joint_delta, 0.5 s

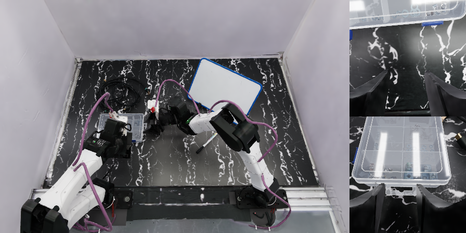R joints 45 129 72 37 -43 -13, 309 165 43, -1 97 -25, 100 1 -1, 42. L joints -20 51 33 -45 -9 -13, 180 253 67, 49 -2 -87, -8 -100 -2, 49. Camera -182 29 957, 51 0 -86, 0 -100 -1

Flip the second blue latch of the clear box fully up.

R501501500497500498489 L313436375693299357501
